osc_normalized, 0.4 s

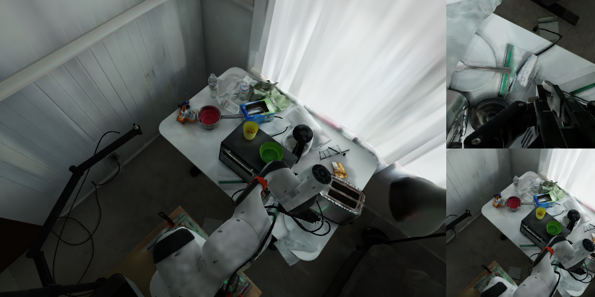R 397 -95 271, -9 10 -99, -45 88 13, 15. Camera 40 -86 1268, 32 32 -89, 70 -72 0

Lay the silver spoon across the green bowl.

[0.246, 0.179, 0.102, 0.037, -0.090, 0.450, 1.00]
